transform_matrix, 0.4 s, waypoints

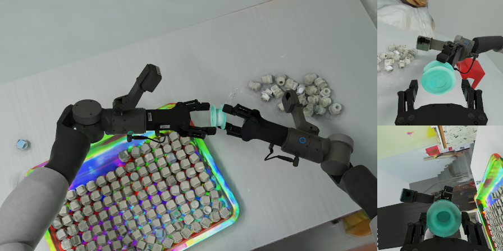R 476 -114 186, 48 87 3, -21 15 -97, 56. L 477 -74 192, -8 -99 -14, -90 2 43, 72. Camera 108 33 1162, 35 -6 -94, -17 -99 0
right matrix: 0.850 -0.207 0.484 0.476 -0.461 0.150 0.875 -0.114 -0.253 -0.967 0.032 0.186; gripper: 0.056
left matrix: 0.422 -0.903 -0.082 0.477 -0.160 0.015 -0.987 -0.074 0.893 0.429 -0.138 0.192; gripper: 0.072

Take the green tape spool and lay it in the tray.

right matrix: 0.850 -0.207 0.484 0.476 -0.461 0.151 0.874 -0.114 -0.254 -0.967 0.033 0.185; gripper: 0.016
left matrix: 0.420 -0.903 -0.087 0.478 -0.169 0.016 -0.985 -0.083 0.892 0.429 -0.146 0.191; gripper: 0.032
